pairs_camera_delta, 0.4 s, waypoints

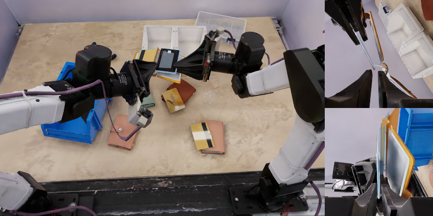R 45 -119 663, -98 -17 11, 0 54 84, 6. L -27 -106 649, 82 -17 55, -45 42 79, 8. Camera 702, 0 -53 -85

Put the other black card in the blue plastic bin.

R: position x=+0 y=+0 z=+0 grip=-6 | L: position x=+8 y=-2 z=-2 rotation rx=+0.0 ry=+0.2 rz=-0.5
